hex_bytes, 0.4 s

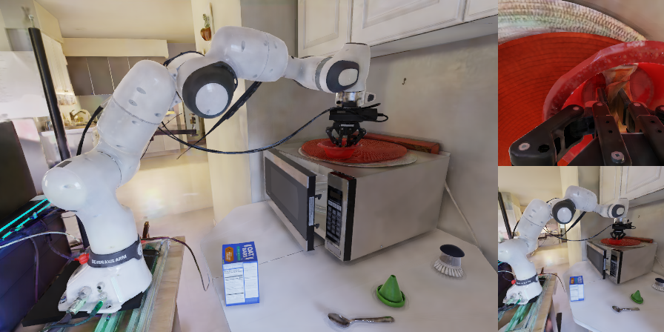R 327 211 852, 2 98 21, -96 -4 29, 16. Camera 551, -1 28 96, 100 5 0

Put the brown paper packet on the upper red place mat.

7B681162A802810804FFF
